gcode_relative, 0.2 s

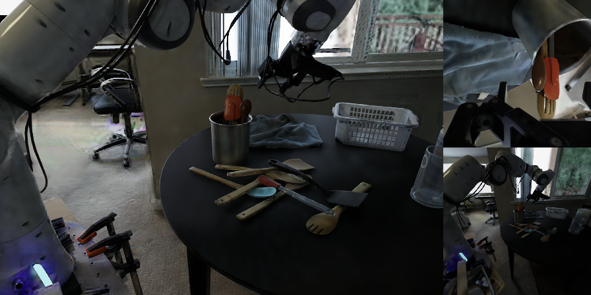R 736 24 260, -11 55 -83, -89 32 32, 85. Camera 5 -568 525, 59 67 -45, 74 -67 -2

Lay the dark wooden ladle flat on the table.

G91 G1 X-0.1 Y18.1 Z-16.4 A7.0 B1.5 C0.5 S48.1
